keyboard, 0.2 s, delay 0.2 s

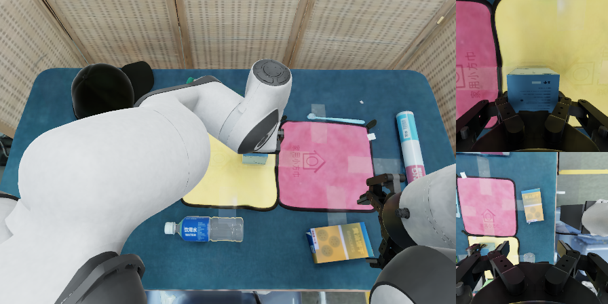R 227 443 42, 0 100 0, -4 0 -100, 85. L 75 700 305, 0 100 0, -100 0 5, 68. Camera 746, -1 93 38, 100 1 0

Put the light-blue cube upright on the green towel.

L> a2 r25 x1
